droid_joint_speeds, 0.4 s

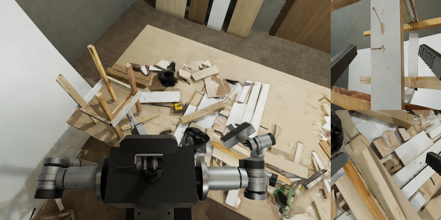R joints 114 -58 -72 -140 43 129 -18, 318 -410 271, 58 -2 -81, 45 -82 35, 92. L joints -94 -116 145 -26 115 107 -25, 449 175 211, 83 47 31, 16 33 -93, 73. Camera -144 -38 1314, 49 -1 -87, -1 -100 1

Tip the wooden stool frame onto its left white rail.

[0.00, 0.00, 0.00, 0.00, 0.00, 0.00, 0.00, 0.00, -0.06, 0.19, 0.01, -0.39, -0.06, -0.23, 0.17, 0.21]
